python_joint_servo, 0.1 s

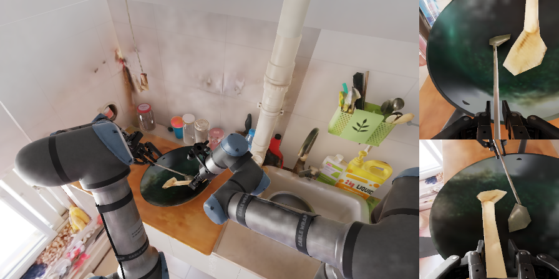R joints -39 -94 -119 -33 100 -3, 417 77 195, 12 43 -90, 84 -52 -13, 41. L joints -61 -120 -93 -91 56 148, 577 305 99, -13 -71 -69, -95 28 -11, 21. Camera -84 4 949, 70 3 -71, 7 -100 3
right.servo_j([-0.678, -1.632, -2.076, -0.573, 1.747, -0.059])
right.gripper.move(0.041)
left.servo_j([-1.058, -2.097, -1.616, -1.586, 0.980, 2.590])
left.gripper.move(0.021)

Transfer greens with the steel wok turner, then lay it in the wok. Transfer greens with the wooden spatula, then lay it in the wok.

right.servo_j([-0.675, -1.661, -2.100, -0.522, 1.745, -0.056])
right.gripper.move(0.001)
left.servo_j([-1.058, -2.093, -1.613, -1.592, 0.980, 2.590])
left.gripper.move(0.031)
